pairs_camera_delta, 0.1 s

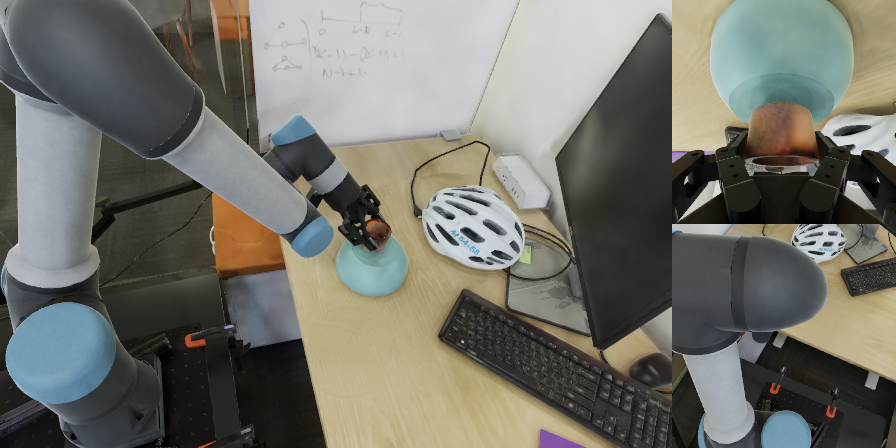R 89 23 850, 61 69 39, 33 -67 66, 59. Camera 740, 8 -68 -73

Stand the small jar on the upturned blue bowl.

position x=-1 y=+3 z=+3 rotation rx=-0.2 ry=-0.1 rz=+0.1 grip=-39
